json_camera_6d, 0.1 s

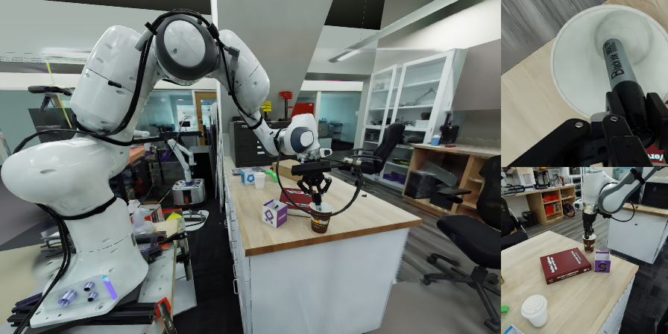R 277 133 690, 25 94 21, -88 13 46, 22. Camera 455, -2 -96 -28
{"arm": {"position": [0.277, 0.133, 0.690], "rotation": [-0.405, 0.301, -0.863, -0.879, 0.132, 0.459], "gripper": 0.022}}

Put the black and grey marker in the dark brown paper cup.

{"arm": {"position": [0.275, 0.133, 0.688], "rotation": [-0.414, 0.287, -0.864, -0.870, 0.154, 0.468], "gripper": 0.000}}
